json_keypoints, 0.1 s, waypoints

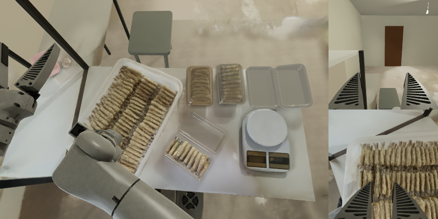R 305 144 88, 16 30 -94, 88 -47 0, 55. L 468 232 426, 99 0 -11, 0 -100 0, 119. Base. Camera 240 -123 755, 29 10 -95, 8 -99 -8
{"right": {"points": [286.3, 107.7, 200.5, 272.3, 161.2, 87.6, 338.1, 126.0, 87.5]}, "left": {"points": [349.1, 231.3, 439.2, 468.7, 162.3, 426.4, 468.1, 301.1, 425.9]}, "base": [0.0, 0.0, 0.000]}

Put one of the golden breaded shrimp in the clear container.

{"right": {"points": [286.7, 106.5, 200.3, 272.5, 160.2, 87.7, 337.7, 125.4, 87.1]}, "left": {"points": [348.8, 231.3, 438.5, 468.4, 162.3, 425.9, 467.9, 301.0, 425.5]}, "base": [-0.7, 0.1, 0.000]}
